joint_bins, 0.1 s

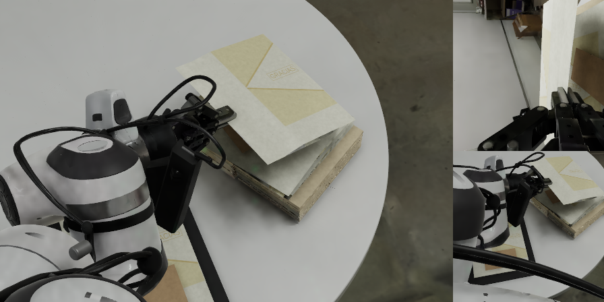R joints 80 74 -54 -107 -24 140 38, 615 110 170, 46 -83 -33, -16 29 -94, 4. Camera 1 217 1032, 54 -9 -84, -17 -98 0

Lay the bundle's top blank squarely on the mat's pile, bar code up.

128 128 128 128 128 128 128 0
